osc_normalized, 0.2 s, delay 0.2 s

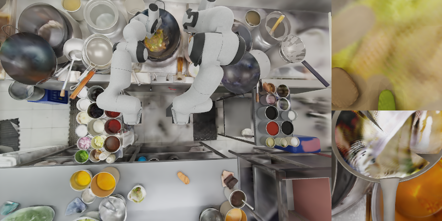R 612 -303 239, 5 0 -100, -2 -100 0, 11. L 767 30 40, 12 0 -99, -80 59 -9, 8. Camera -89 -3 1053, 7 -8 -99, 0 -100 8

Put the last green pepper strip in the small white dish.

[0.000, 0.000, 0.000, 0.000, 0.000, 0.000, 1.00, -0.008, -0.004, 0.212, 0.000, 0.000, 0.000, 0.79]
